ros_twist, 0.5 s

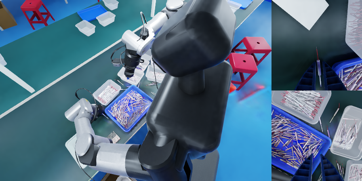R 329 -176 218, 19 5 -98, 26 -97 0, 15. L 425 69 16, -6 -33 -94, -20 -92 33, 13. Camera 62 257 917, 22 -45 -86, -90 -44 0

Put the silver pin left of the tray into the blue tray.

right_twist: {linear: {x: 0.000, y: 0.000, z: 0.000}, angular: {x: 0.00, y: 0.00, z: 0.00}}
right_gripper: {position: 0.014}
left_twist: {linear: {x: 0.000, y: -0.002, z: -0.003}, angular: {x: 0.00, y: 0.00, z: 0.00}}
left_gripper: {position: 0.013}
